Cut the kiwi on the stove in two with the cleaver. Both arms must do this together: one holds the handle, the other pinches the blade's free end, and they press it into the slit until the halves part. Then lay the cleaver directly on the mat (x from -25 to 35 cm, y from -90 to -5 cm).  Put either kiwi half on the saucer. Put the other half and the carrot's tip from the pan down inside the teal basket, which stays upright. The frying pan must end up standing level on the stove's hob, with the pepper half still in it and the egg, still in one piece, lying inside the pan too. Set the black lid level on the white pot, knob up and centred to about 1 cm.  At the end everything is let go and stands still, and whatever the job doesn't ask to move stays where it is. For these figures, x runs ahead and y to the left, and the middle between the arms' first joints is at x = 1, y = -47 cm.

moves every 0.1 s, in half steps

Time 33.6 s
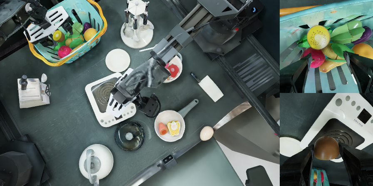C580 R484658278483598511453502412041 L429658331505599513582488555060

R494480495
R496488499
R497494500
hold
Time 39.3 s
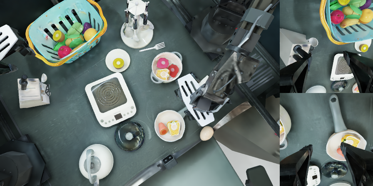C580 R541653266497600501547503412049 L418623296509597522582480554060

R552520459500446493495
R528536478500456493500
R509548491501476496500
R503556502501490498500
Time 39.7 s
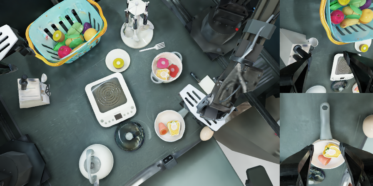C580 R546657261499600500566500425046 L418623296509597522582480554060

R502542507
R501524508
R503514510
R502512511
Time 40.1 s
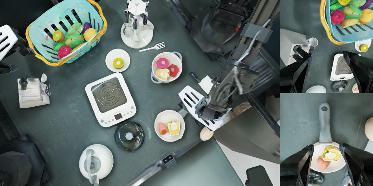C580 R546661261499600499567500425046 L418623296509597522582480554060

R500510510
R502510511
R501508508
R499506504
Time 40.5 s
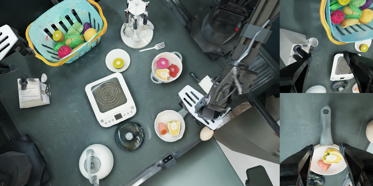C580 R546662262500600500567501426046 L418623296509597522582480554060

hold
hold
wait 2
R500520500
R502538501
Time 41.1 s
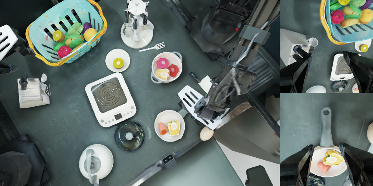C580 R546664262500600501567501426046 L418623296509597522582480554060

R503548502
R503548500
R503542500
R502538501
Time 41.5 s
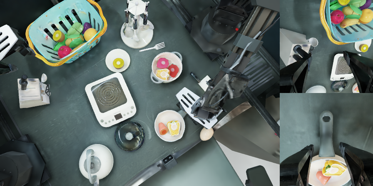C580 R546671262500600501568501426046 L418623296509597522582480554060

R502522501
R500510500
hold
hold
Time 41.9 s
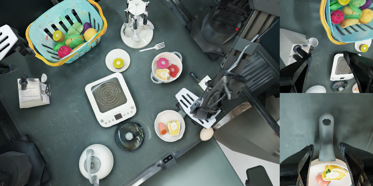C580 R546674262500600501568501426046 L418623296509597522582480554060

R500498500500500500463
R500498500500502500463
R500500500500502500477
R500498500500500500485
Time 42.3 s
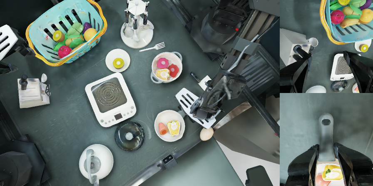C580 R546674262500600501568501426025 L418623296509597522582480554060

R500500500500500500485
R500500500500500500485
R500476500
R500452500
R500438497
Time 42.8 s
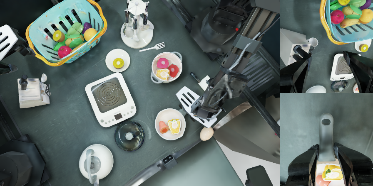C580 R547672264501600503568502426025 L418623296509597522582480554060

R495434489
R495452486
R497470488
R497482488
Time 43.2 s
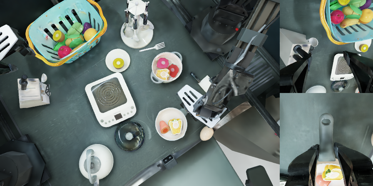C580 R547666264500600503567502426025 L418623296509597522582480554060

R497484488
R497484488
R497484488
R497488490
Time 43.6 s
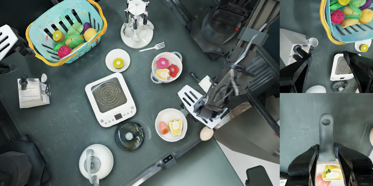C580 R546665263500600502567501426025 L418623296509597522582480554060

R499492494
R500496497
hold
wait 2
R477494508500506500490
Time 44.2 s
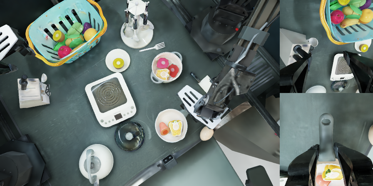C580 R546664263500600501567501426025 L418623296509597522582480554060

R453490517500512500490
R420484531500520500490
R401480537500526500490
R393480541500528500490
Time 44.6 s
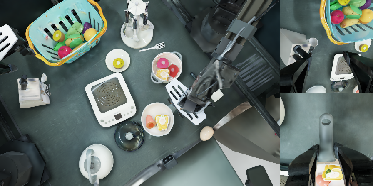C580 R535662266500600501560501420025 L418623296509597522582480554060

R392482543500528500490
R393484541500528500490
R392488543503528500490
R395492542503530500490
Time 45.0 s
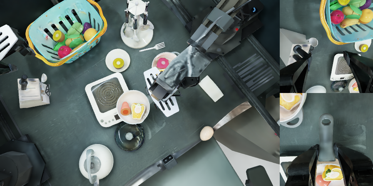C580 R513657274499600499542500409025 L418623296509597522582480554060

R395492542502530497490
R403496538501526498490
R408498537501526498490
R438514524501520498490
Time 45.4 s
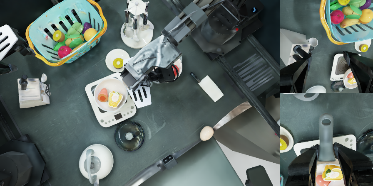C580 R496655281499600500527500404025 L418623296509597522582480554060

R463528513501514498490
R488542503501508498490
R496548499501506498490
R500548500
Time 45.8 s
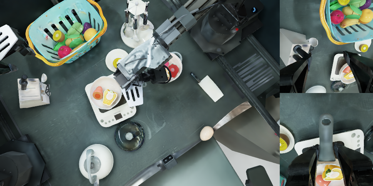C580 R493659281499600499523500403025 L418623296509597522582480554060

R504550505
R505538506
R507526508
R507518508
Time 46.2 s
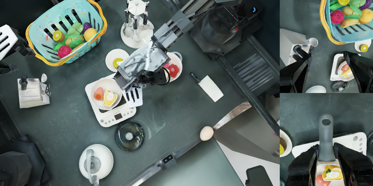C580 R493663281499600499522499403025 L418623296509597522582480554060

R506516509
R505514506
R505514506
R504512505
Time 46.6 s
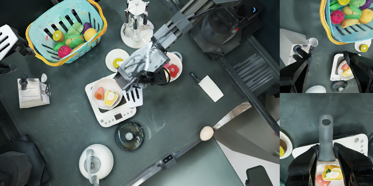C580 R493664282500600500522500402025 L418623296509597522582480554060

R502508504
R502504501
hold
hold
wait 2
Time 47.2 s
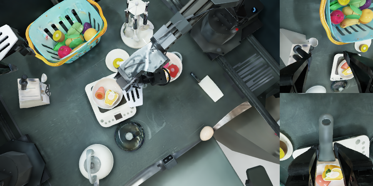C580 R493665282501600500521500402025 L418623296509597522582480554060

R500500500500500500517
R500500500500500500517
R501500498500500500513
hold
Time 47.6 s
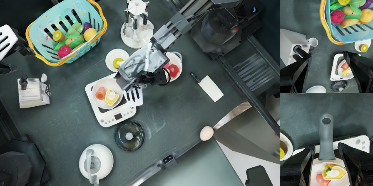C580 R493665282500600500521500402040 L418623296509597522582480554060

hold
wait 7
R500474500 L518506493499516504500
R500448500 L535514486495530506500
R498430496499496502500 L564526473492556511500
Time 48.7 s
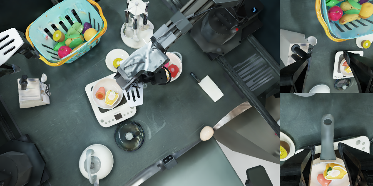C580 R494662283502600502521501402040 L421624294509598519588483545060

R495418494496492505500 L584534462487574515500
R521432478496486505506 L597536459484584515500
R547446463496482505506 L600534461485584514500
R588462440496474505506 L599532463487584515500
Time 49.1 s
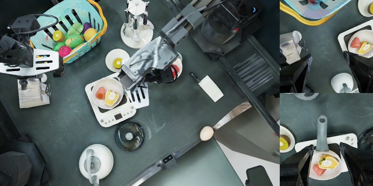C580 R499653279501600501528501404046 L437632288506600506600494498060

R616474429498470503500 L598532465487584515500
R633484423499468502500 L596530464487586515500
R633488423499470502500 L592530466487584515500
R633492426497470500500 L591530467487584515495
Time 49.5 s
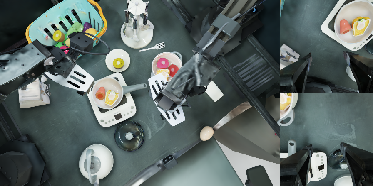C580 R522652266501600502546501411048 L453639281496600495585501447059

R633494426497470500500 L588530468487584515495
R633496426497472500506 L572524476488578513495
R635498423497472500506 L556520481489570512500
R633500426497472500506 L533522492491556509500
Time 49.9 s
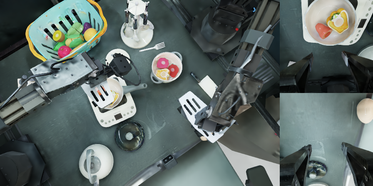C580 R546652254500600502560501420054 L465645277484598491551501414054

R629504425497472500500 L516526499492548507500
R606504433497476500500 L506532502495530504500
R586504444497480500500 L503538502499514502500
R549520464498486499505 L504526501
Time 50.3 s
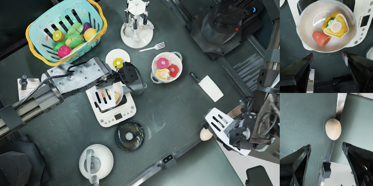C580 R564654244500600502571501430057 L466651277480598491537499407054

R525534476498490499505 L501512498
R506542485
R500544493 L501498496
R501530498 L501498496
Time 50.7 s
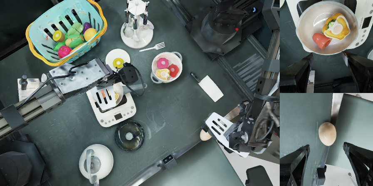C580 R566661242500600501573501431061 L467653277480598492537500407054

R502514501 L501498496
R500504500 L501496498
hold
L500496500
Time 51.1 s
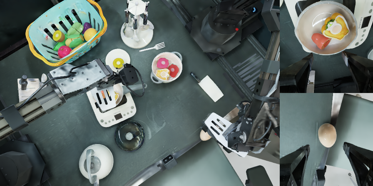C580 R566662242500600501573501431061 L467653277480598492536499407054

hold
L500496500
hold
hold
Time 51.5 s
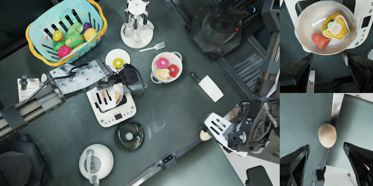C580 R566662242500600501573501432061 L467653277480598492536499407054

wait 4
L501496506498512499500
L501494508494526498500
L501496516490544500500
L501498523487558498500
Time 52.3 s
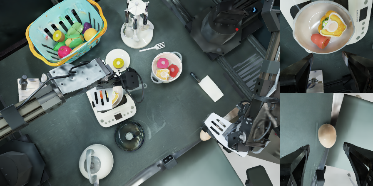C580 R566662242500600501573501432061 L467652277479597491514494401054

L502510521486558499500
L500522517487554501500
L499530512490540503500
L500534510492530501500
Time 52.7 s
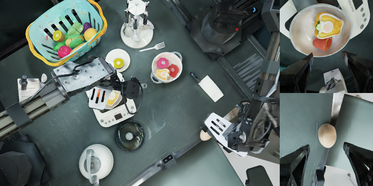C580 R566662242500600501573501432061 L467654279477597492482487403054

L500544507494516501500
L499552504496508502500
L496554502
L493552502
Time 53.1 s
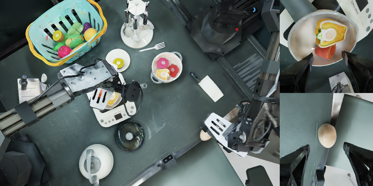C580 R566662242500600501573501432061 L468660279477597492476486404054

L496536502
L496524502
L494518501
L494514501
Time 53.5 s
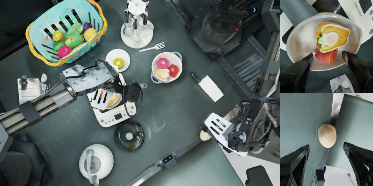C580 R566662242500600501573501432061 L468662279477597492476486404054

L493514500
L493514500
L493510502
L495506504
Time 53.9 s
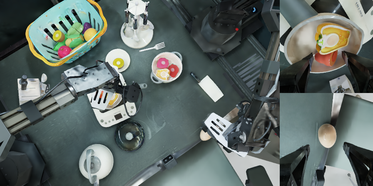C580 R566662242500600501573501432061 L467663279476597491476485404054

L498504503
hold
hold
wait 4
L500500500500500500467
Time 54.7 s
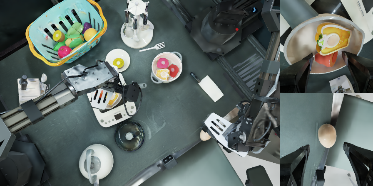C580 R566662242500600501573501432061 L467664280475597491476485404048

L500500500500500500467
L500500500500500500479
L501500498500500500482
L501500498500500500483
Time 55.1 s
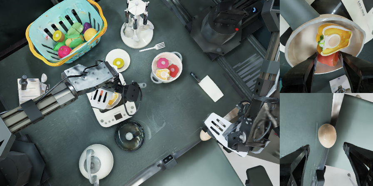C580 R566662242500600501573501432061 L467664280475597491476485404038

L503498500501500498483
L501476498
L501452498
L502438501
L508430503
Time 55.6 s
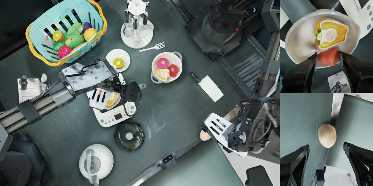C580 R566662242500600501573501432061 L466660279474596490477483404037

L509446504
L509464504
L509476504
L509478504
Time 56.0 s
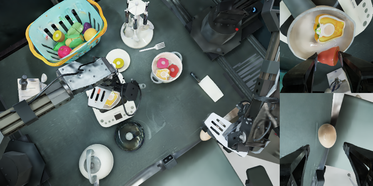C580 R566662242500600501573501432061 L466657279474596490477483404037

L509478504
L509478504
L508482503
L504490501
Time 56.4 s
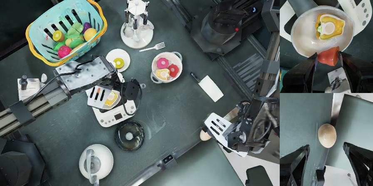C580 R566662242500600501573501432061 L467654280475597491477485404037

L503496500
hold
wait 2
L499476504501504498490
L499452509502508497490
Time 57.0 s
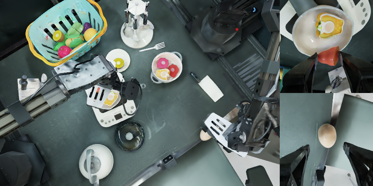C580 R566662242500600501573501432061 L467652280476597492475486404037

L482426541506516492490
L467414572509522487490
L448426608511520485490
L439440628511518485490
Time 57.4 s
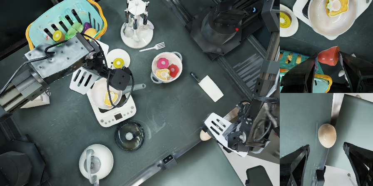C580 R566662242500600501573501432061 L463638292484599499459493409037

L435460636508518489490
L435470636508518489490
L437488637507518490490
L438498636505518489490
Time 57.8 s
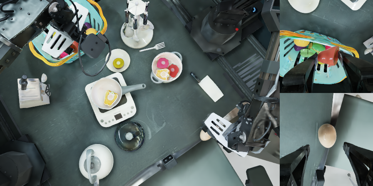C580 R566662242500600501573501432061 L452630316493599508447503415037

L441510628505516489490
L447518617505516489490
L463540585504514491490
L478558553501512491490
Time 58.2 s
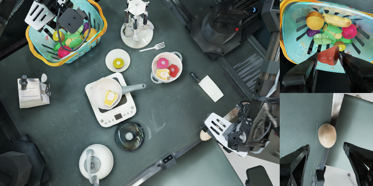C580 R566662242500600501573501432061 L443631335501599513439511422037

L493582527500510493490
L500602507498508496490
L498612499
L498608496
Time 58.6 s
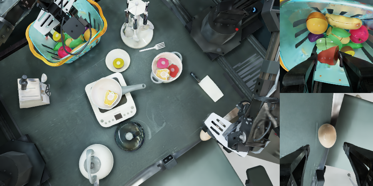C580 R566662242500600501573501432061 L443642337505599515435514425037

L495594496
L494584495
L492560494494498501490
L492542494494498501490
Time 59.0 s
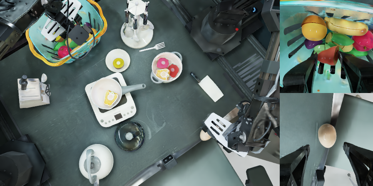C580 R566662242500600501573501432061 L443652337505599515435515426037

L492530494493498502517
L495528494493498502517
L495528494493498502513
L494524498
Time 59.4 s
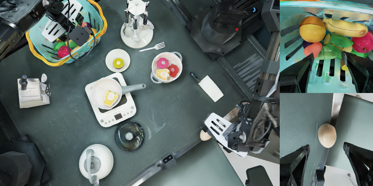C580 R566662242500600501573501432061 L443654337505599514435513425052

L495518496
L497512498
L500508497
L500506497
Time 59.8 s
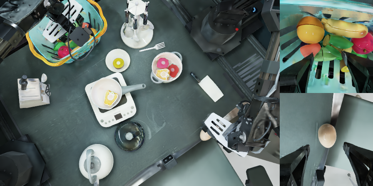C580 R566662242500600501573501432061 L443656337504599513435512425052

L498504496
hold
hold
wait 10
R503520500
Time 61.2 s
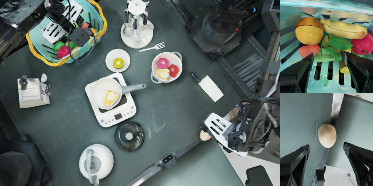C580 R566662241500600501573500432061 L443656336504599512435512425052

R503540500500498500500
R503554502
R501554506
R502550507
